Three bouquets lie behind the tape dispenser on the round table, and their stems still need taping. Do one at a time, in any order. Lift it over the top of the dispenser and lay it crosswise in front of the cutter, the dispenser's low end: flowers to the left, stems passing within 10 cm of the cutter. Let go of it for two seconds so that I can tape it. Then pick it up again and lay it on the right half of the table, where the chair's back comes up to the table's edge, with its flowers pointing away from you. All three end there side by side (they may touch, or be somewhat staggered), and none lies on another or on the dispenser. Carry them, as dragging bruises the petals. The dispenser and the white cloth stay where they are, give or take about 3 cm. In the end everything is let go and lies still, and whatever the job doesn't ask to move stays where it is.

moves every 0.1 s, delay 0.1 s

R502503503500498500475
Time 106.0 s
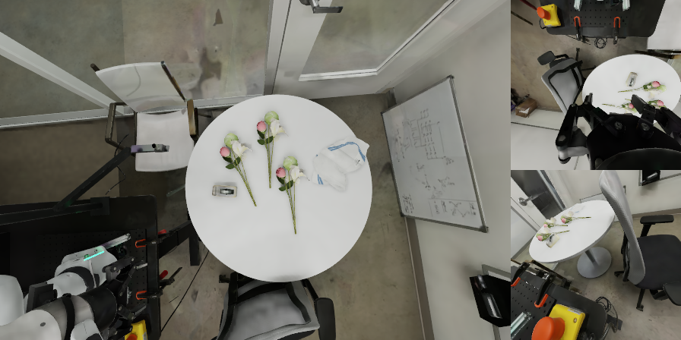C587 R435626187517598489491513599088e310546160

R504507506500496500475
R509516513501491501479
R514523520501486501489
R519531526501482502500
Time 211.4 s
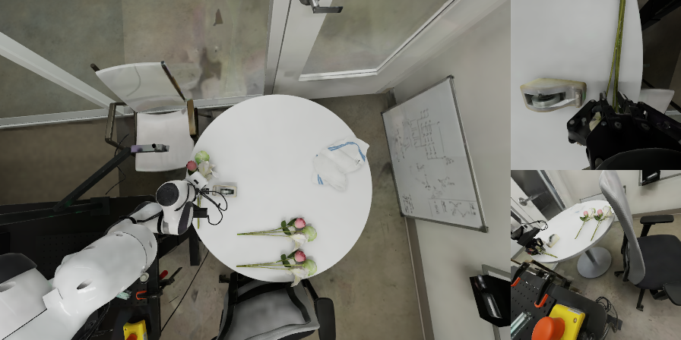C587 R435737240500600500400500500031e414573195

R498487498
R497470497
R496455496
R497443495
R498436493
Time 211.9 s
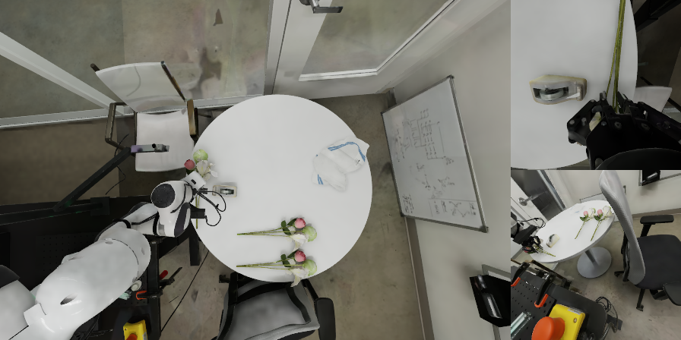C587 R435730241501600502400501501031e412568192

R497452492497499501490
R496471491497499501490
R495488492497499502490
R495498495498499503490
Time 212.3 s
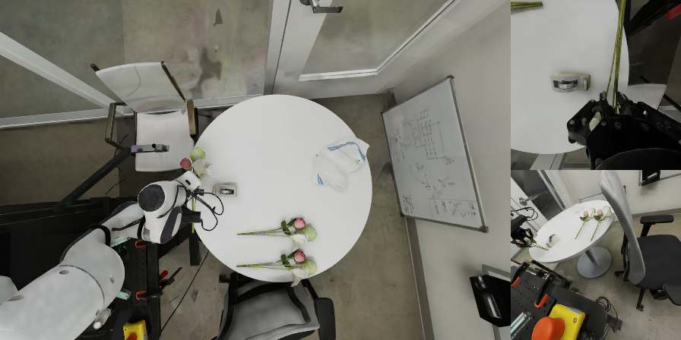C587 R435716240502600502400502501031e406558184

R497501498498499503490
hold
hold
hold
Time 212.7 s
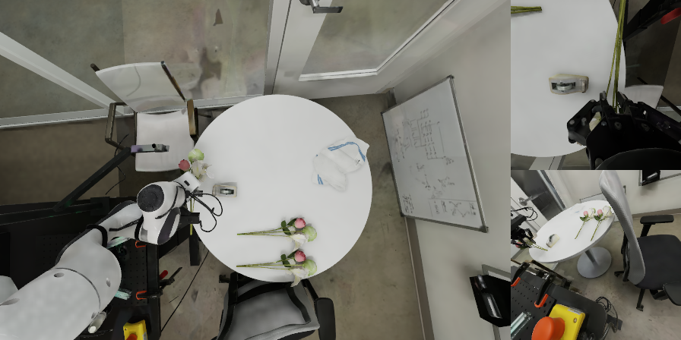C587 R434715239500600500400500501031e405557183

R502500502
R502501502
R502501502
R502501502
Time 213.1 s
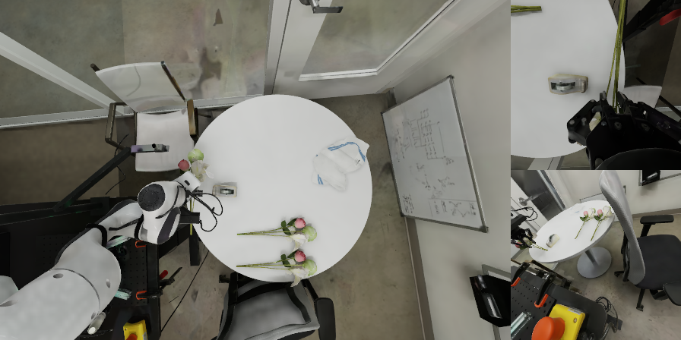C587 R434715239500600500400500500031e405557183

R501501501
hold
R500502501
R500502501
R504502500501502500490
R509502500501504500490
R521501498501510500490
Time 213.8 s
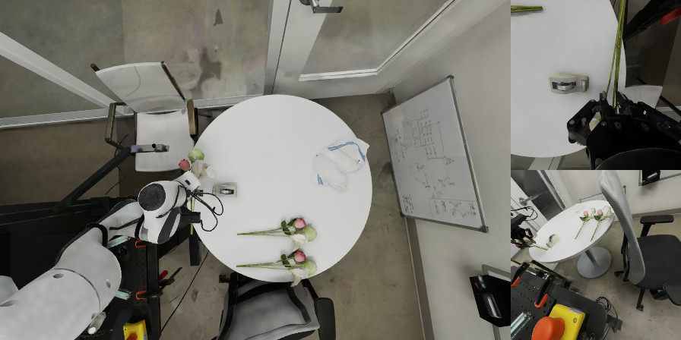C587 R435715239500600500400500501031e406557183

R532501496500515500490
R541501495500519500490
R546502495500522500490
R539503497500520500490
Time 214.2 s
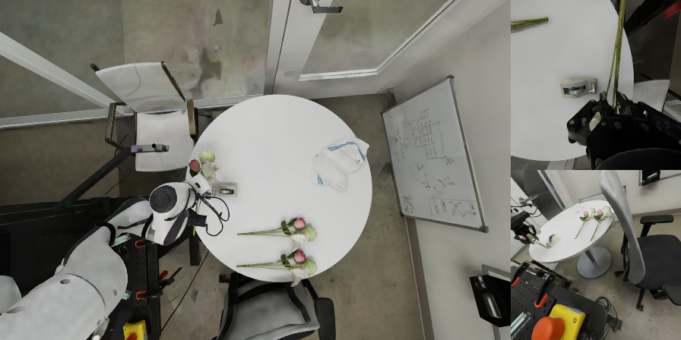C587 R444714238500600500401500514031e407558181

R539503497500521500490
R541504497500522500490
R536504498500519500490
R540504497500520500490
